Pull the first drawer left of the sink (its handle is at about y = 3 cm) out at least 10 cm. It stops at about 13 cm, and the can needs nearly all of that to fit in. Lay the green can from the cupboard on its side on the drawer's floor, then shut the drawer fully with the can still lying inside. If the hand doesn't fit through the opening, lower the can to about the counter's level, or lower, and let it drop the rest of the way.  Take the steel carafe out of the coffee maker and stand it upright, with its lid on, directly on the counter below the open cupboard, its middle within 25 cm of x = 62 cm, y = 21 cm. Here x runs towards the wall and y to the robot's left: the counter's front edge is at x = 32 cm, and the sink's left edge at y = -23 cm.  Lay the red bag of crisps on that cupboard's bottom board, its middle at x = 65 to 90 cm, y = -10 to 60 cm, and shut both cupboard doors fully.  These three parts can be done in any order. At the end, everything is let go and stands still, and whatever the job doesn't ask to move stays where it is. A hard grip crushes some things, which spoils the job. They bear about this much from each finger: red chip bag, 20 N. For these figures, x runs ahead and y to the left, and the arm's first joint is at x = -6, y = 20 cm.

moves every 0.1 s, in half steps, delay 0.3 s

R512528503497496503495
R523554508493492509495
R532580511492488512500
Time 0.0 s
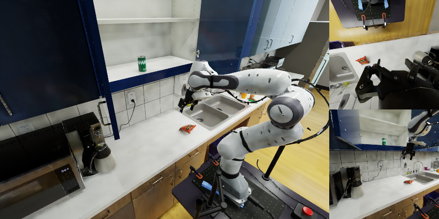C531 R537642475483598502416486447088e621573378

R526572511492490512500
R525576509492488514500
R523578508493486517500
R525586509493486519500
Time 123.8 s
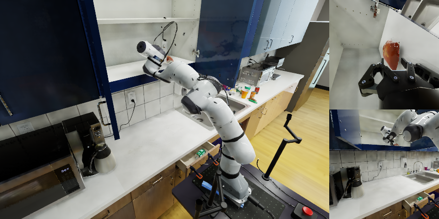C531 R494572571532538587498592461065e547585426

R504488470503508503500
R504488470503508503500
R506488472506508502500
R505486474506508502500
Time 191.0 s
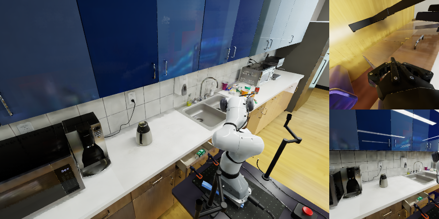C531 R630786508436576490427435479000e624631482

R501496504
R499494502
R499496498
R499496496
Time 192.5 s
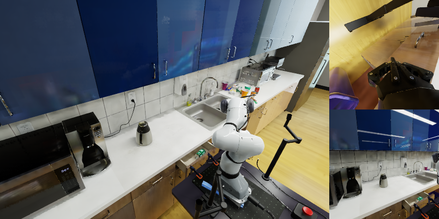C531 R629787509433574491428433483000e625633482

R502500499
R503502497
R503504497
R502504499
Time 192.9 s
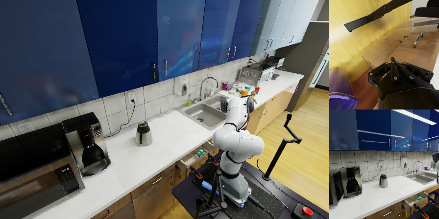C531 R629786509433574491428433482000e625632482

R502502499
R502502501
hold
R492502514
R482502528
R464504548503502505500
R450504567504506509500
R440506583506510514500
R435508592507514521500
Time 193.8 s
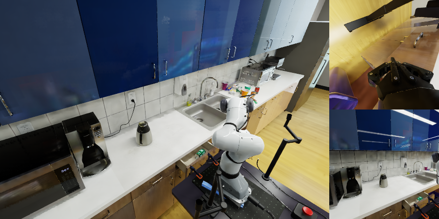C531 R628786510434574491428433482000e624632483

R442508581507514521500
R436508588508514525500
R433508591509516527500
R446508576508514525500
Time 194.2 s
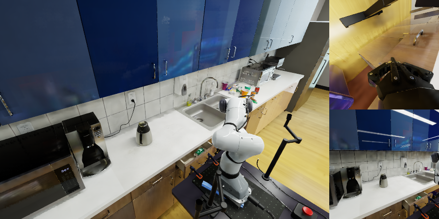C531 R621786517432572492430432481000e623633483

R443508578506514524500
R446508574506514522500
R449508573506514522500
R452508570505512520500
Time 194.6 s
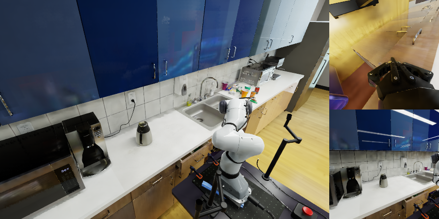C531 R614786525426568497434427480000e624637484

R458506563503510518500
R464506556502510515500
R470506548501510513500
R473506544501510511500
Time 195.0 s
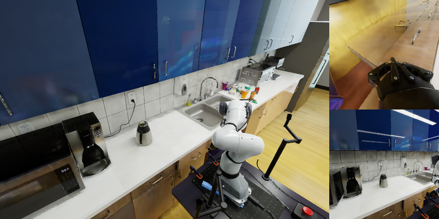C531 R609787532423563500438424480000e624640484

R476506541501508511500
R476504541502508509500
R474504542500508508500
R474504542500508508500
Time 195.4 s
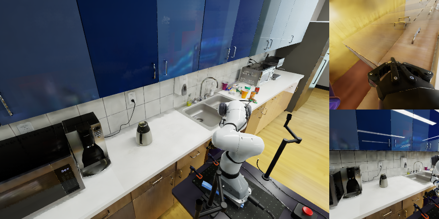C531 R606787535422562501439423480000e624642484

R477504539500508508500
R480504536500508508500
R483504531502508509500
R486504527502508509500
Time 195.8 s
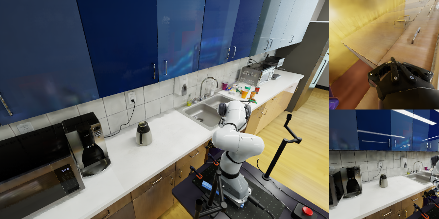C531 R605787537421562501439423481000e623643484

R486504527502508509500
R487504525502508509500
R487504525500506506500
R487502525500506506500
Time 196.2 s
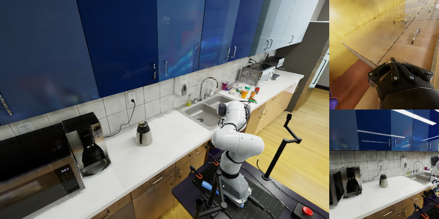C531 R604787538421562501439423481000e623644484

R487502525500506506500
R487500525503504505500
R487500525503504505500
R487500525503504505500
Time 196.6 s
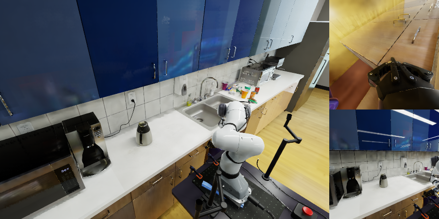C531 R604787538421561502440422482000e623645484

R487498525503504505500
R506494502499504502500
R524490480499502498500
R534488468
R550476447496498493516
R561462430495496488516
R557454429496494486514
R557430422495488480539
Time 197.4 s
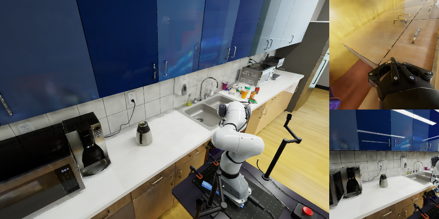C531 R606788538421561502440422483001e624644484

R557410420492484475536
R558396417492480469540
R557386414491480464540
R538410430493484473540
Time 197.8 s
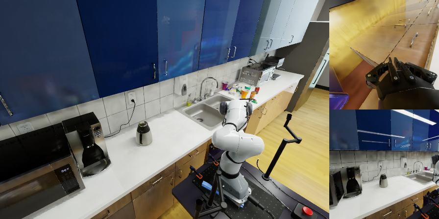C531 R614783531424565500436425484020e624637483

R520438443495490482540
R508468455494494490535
R507488458494496492525
R510498463496496493515
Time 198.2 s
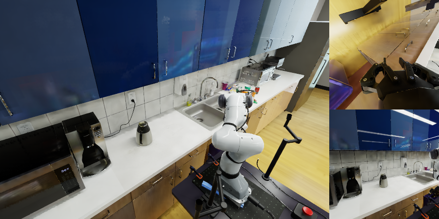C531 R622771525433574494428433481057e619623482

R513496468496496493506
R510492478497496495500
R505488489
R502490499
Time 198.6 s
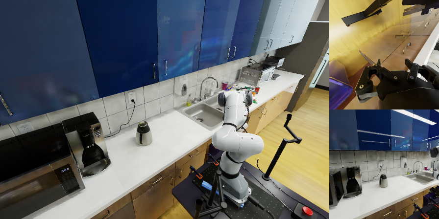C531 R622769522435576492427435481088e618619481

R499494502
hold
hold
R500506500
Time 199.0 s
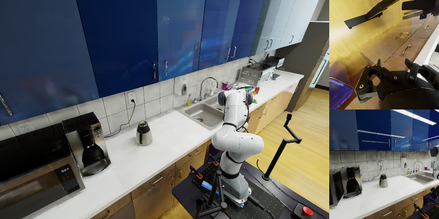C531 R623768520436577490426436480088e617617480

R502506501
R502506501
R502504501
R502504501
R502504501
R502504501
R501504502
R499504502
R499504502
R501504502
R501502504
R501502504
R501500504
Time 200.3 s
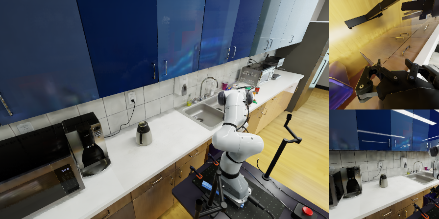C531 R623768519437577490426436480088e617617480

hold
hold
hold
hold
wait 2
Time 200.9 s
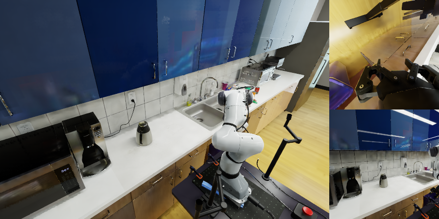C531 R623768520437577490426436480088e617617480

hold
hold
hold
hold
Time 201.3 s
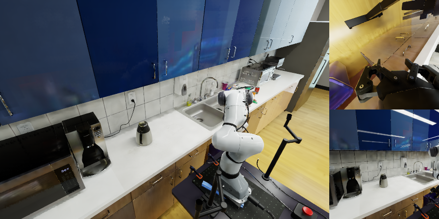C531 R623768520437577490426436480088e617617481

hold
hold
hold
hold
